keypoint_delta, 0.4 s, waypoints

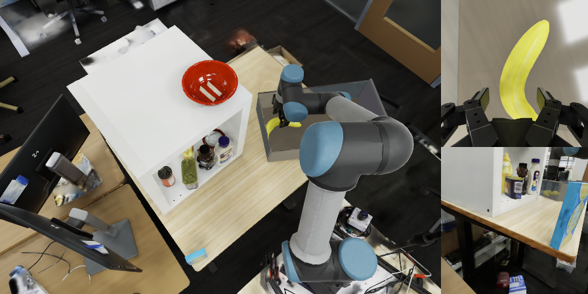R 251 1057 673, 1 100 -1, 27 -1 -96, 64. Camera 1106, 0 89 45, 100 0 0

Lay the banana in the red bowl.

R501519500500501495498500504
